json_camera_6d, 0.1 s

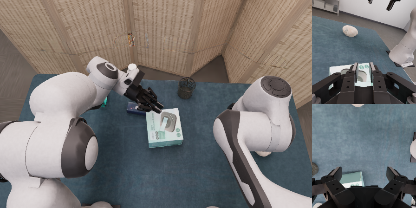R 272 98 784, -2 43 90, -5 90 -43, 85. L 9 16 910, 81 55 20, -28 67 -69, 22. Camera 1047, 2 -43 -90
{"right": {"position": [0.272, 0.098, 0.784], "rotation": [0.998, 0.055, -0.004, -0.052, 0.902, -0.428], "gripper": 0.085}, "left": {"position": [0.009, 0.016, 0.910], "rotation": [0.511, -0.505, -0.696, -0.279, 0.668, -0.690], "gripper": 0.022}}

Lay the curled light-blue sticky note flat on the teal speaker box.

{"right": {"position": [0.272, 0.098, 0.784], "rotation": [0.998, 0.055, -0.004, -0.052, 0.902, -0.428], "gripper": 0.085}, "left": {"position": [0.009, 0.018, 0.909], "rotation": [0.514, -0.513, -0.688, -0.271, 0.664, -0.697], "gripper": 0.022}}
